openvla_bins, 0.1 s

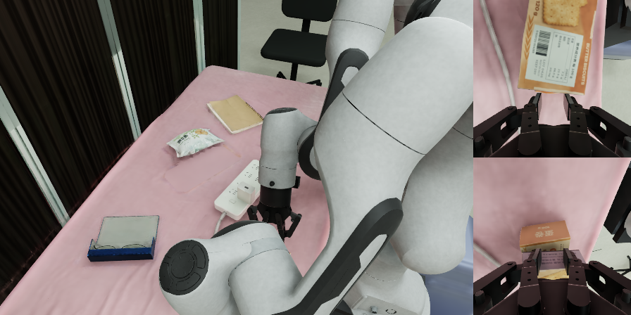R 88 211 834, -4 96 26, 94 13 -32, 32. L -6 344 662, 19 63 75, 94 11 -32, 32. Camera 827, 0 -72 -69

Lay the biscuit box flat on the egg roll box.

128 128 128 128 128 128 96 128 128 128 128 128 128 96
